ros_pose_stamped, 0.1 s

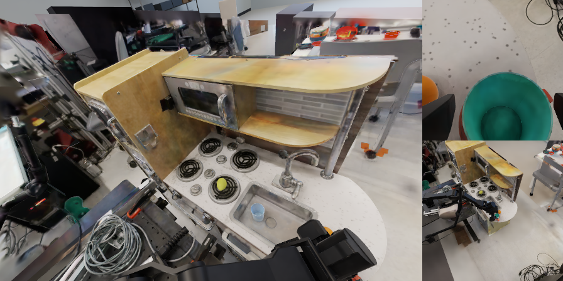R 539 -379 61, 55 -38 -74, -57 -82 0, 64. Camera 326 -285 625, 46 59 -66, 64 -74 -22
pose: {position: {x: 0.5386, y: -0.3786, z: 0.0612}, orientation: {x: 0.890, y: -0.282, z: 0.343, w: 0.107}}
gripper: {position: 0.0638}

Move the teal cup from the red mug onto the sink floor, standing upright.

pose: {position: {x: 0.5400, y: -0.3796, z: 0.0609}, orientation: {x: 0.890, y: -0.281, z: 0.343, w: 0.107}}
gripper: {position: 0.0591}
